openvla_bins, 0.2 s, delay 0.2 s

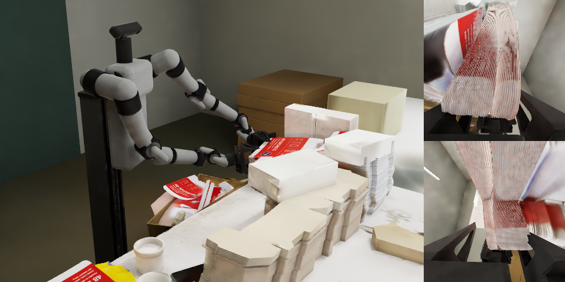R 193 66 2065, 99 -13 11, 8 93 37, 76. L 253 29 2166, 51 26 -82, -9 -93 -35, 62. Camera 881, 0 -94 -34

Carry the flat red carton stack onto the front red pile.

127 128 128 128 128 128 215 128 128 128 128 128 128 59
